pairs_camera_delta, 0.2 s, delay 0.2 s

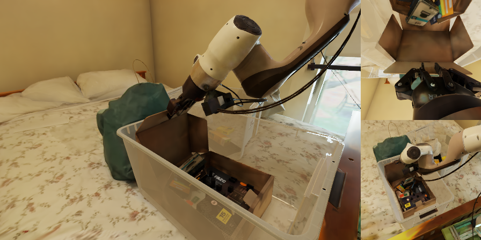R -22 -21 611, -48 53 69, -66 30 -69, 41. Camera 441, -1 -91 -42

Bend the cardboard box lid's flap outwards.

position x=-14 y=-22 z=+10 rotation rx=+1.2 ry=+0.4 rz=-0.6 grip=-1
